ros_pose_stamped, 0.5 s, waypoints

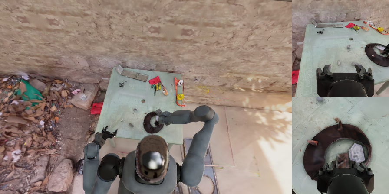R 466 -53 16, 19 17 -97, 68 -73 0, 40. L 325 313 178, 76 -24 -60, -29 -96 2, 75. Camera -87 25 1430, 51 4 -86, 10 -99 2
right_pose: {position: {x: 0.4655, y: -0.0527, z: 0.0165}, orientation: {x: -0.923, y: -0.361, z: -0.120, w: 0.047}}
right_gripper: {position: 0.0395}
left_pose: {position: {x: 0.3245, y: 0.3134, z: 0.1778}, orientation: {x: 0.886, y: -0.125, z: 0.440, w: 0.075}}
left_gripper: {position: 0.0753}

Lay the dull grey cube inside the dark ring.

right_pose: {position: {x: 0.4651, y: -0.0525, z: 0.0371}, orientation: {x: -0.923, y: -0.361, z: -0.120, w: 0.047}}
right_gripper: {position: 0.0382}
left_pose: {position: {x: 0.3898, y: 0.2771, z: 0.1638}, orientation: {x: 0.910, y: -0.177, z: 0.368, w: 0.070}}
left_gripper: {position: 0.0436}
